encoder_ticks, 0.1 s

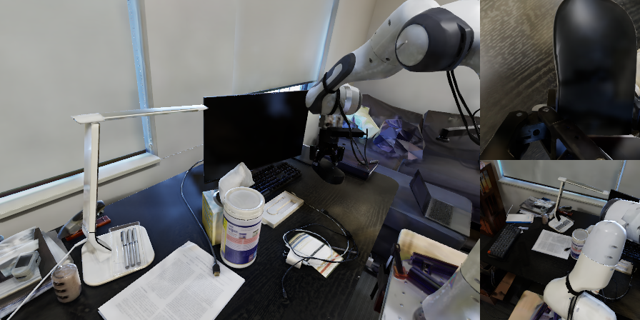R joints -14 33 -28 -106 20 118 -11, 441 -350 132, -19 21 -96, 64 76 4, 68. Camera 235 553 596, 50 -73 -47, -80 -60 8
1887,2418,1731,842,2274,3386,1918,68

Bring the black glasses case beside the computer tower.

1829,2480,1753,910,2296,3373,1838,28
